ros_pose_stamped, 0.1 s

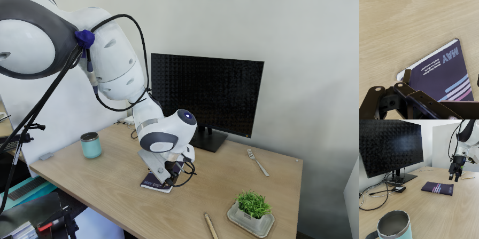R 528 68 66, -12 42 -90, -17 88 44, 88. Camera 218 -519 620, 54 74 -41, 81 -59 -1
pose: {position: {x: 0.5276, y: 0.0681, z: 0.0663}, orientation: {x: 0.096, y: -0.970, z: -0.221, w: 0.042}}
gripper: {position: 0.0884}

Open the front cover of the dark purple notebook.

pose: {position: {x: 0.5621, y: 0.0562, z: 0.0636}, orientation: {x: 0.086, y: -0.913, z: -0.397, w: 0.038}}
gripper: {position: 0.0886}
